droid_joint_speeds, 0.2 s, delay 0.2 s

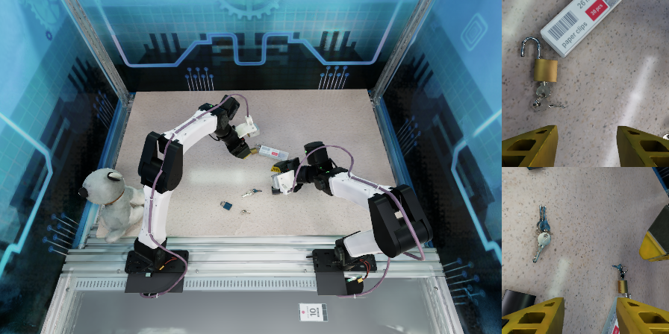R joints 22 80 34 0 -36 -87, 272 -89 100, 30 76 -57, 70 24 68, 33. L joints -27 125 103 -53 25 32, 389 22 81, 0 -47 -88, -89 -40 22, 40. Camera -190 -7 946, 51 0 -86, -1 -100 -1

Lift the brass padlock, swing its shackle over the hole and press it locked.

[-0.06, -0.01, -0.03, 0.08, -0.04, -0.11, 0.64, -0.03, 0.07, 0.02, 0.12, -0.08, 0.03, 0.57]
